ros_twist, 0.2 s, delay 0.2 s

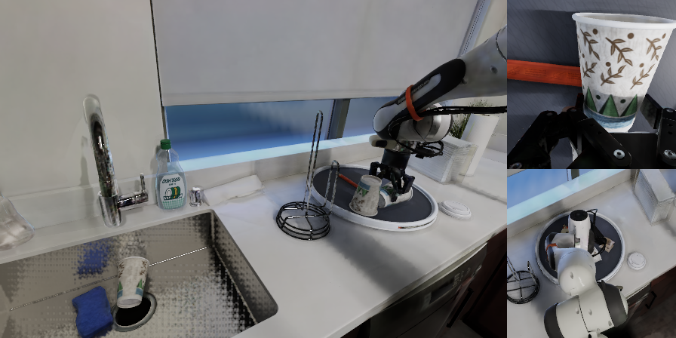R 629 -146 60, -2 1 -100, -99 -10 2, 64. Camera 131 559 469, 83 -36 -42, -37 -93 5

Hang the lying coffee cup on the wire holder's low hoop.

twist: {linear: {x: 0.001, y: -0.002, z: 0.059}, angular: {x: 0.00, y: 0.00, z: 0.00}}
gripper: {position: 0.063}
